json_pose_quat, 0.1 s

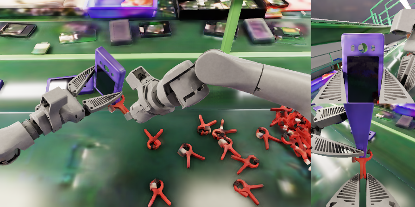R 564 75 163, 42 42 -80, 69 -73 -2, 17. L 625 146 249, 71 -71 0, -68 -68 -29, 109. Camera 28 4 813, 67 -1 -75, -2 -100 0
{"right": {"position": [0.564, 0.075, 0.163], "rotation": [0.124, -0.884, -0.348, -0.286], "gripper": 0.017}, "left": {"position": [0.625, 0.146, 0.249], "rotation": [0.171, 0.607, -0.364, 0.686], "gripper": 0.109}}

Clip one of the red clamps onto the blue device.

{"right": {"position": [0.566, 0.081, 0.163], "rotation": [0.124, -0.883, -0.352, -0.283], "gripper": 0.000}, "left": {"rotation": [0.172, 0.607, -0.364, 0.685], "gripper": 0.070}}
